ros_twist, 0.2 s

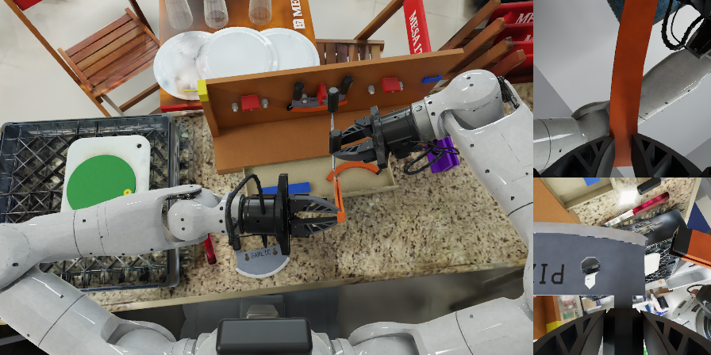R 405 -151 335, -10 82 -56, -95 9 29, 24. L 251 -125 396, -4 -99 16, 86 5 50, 18. Camera 137 4 974, 30 -1 -95, 0 -100 1

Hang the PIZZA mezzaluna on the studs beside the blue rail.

right_twist: {linear: {x: 0.000, y: 0.000, z: 0.000}, angular: {x: 0.00, y: 0.00, z: 0.00}}
right_gripper: {position: 0.000}
left_twist: {linear: {x: 0.013, y: 0.004, z: -0.008}, angular: {x: 0.02, y: -0.06, z: 0.01}}
left_gripper: {position: 0.000}
